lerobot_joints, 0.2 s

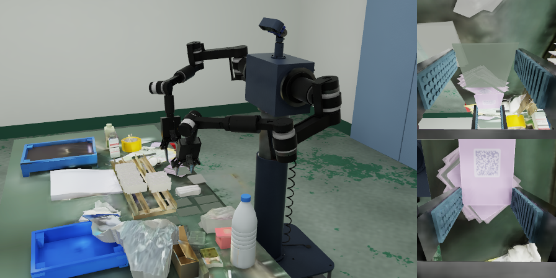R joints -8 60 -74 91 77 -47, 456 -175 70, 1 17 -99, 100 -1 0, 53. L joints 11 74 -64 78 -62 49, 453 -5 71, 0 -47 -88, 100 -2 1, 62. Camera 954 1670 866, -33 -88 -34, -94 35 0
{"right_j1.pos": -8.5, "right_j2.pos": 59.9, "right_j3.pos": -74.0, "right_j4.pos": 91.0, "right_j5.pos": 76.9, "right_j6.pos": -47.1, "right_grip.pos": 63, "left_j1.pos": 11.4, "left_j2.pos": 73.6, "left_j3.pos": -64.0, "left_j4.pos": 77.9, "left_j5.pos": -62.3, "left_j6.pos": 48.9, "left_grip.pos": 73}

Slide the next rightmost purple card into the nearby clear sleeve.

{"right_j1.pos": -8.4, "right_j2.pos": 60.3, "right_j3.pos": -73.7, "right_j4.pos": 91.3, "right_j5.pos": 77.1, "right_j6.pos": -46.8, "right_grip.pos": 56, "left_j1.pos": 11.3, "left_j2.pos": 73.5, "left_j3.pos": -63.5, "left_j4.pos": 77.7, "left_j5.pos": -62.3, "left_j6.pos": 49.5, "left_grip.pos": 67}
